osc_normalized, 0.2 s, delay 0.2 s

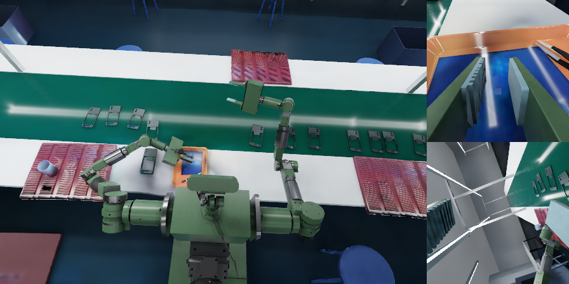R 599 -63 385, 34 94 -8, -35 5 -93, 86. L 382 135 34, -15 -87 -47, -99 17 0, 21. Camera -193 2 1247, 50 1 -87, 5 -100 2

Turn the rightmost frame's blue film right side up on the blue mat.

[0.000, 0.000, 0.000, 0.000, 0.000, 0.000, -1.00, 0.000, 0.000, -0.013, 0.000, 0.000, 0.000, 0.50]
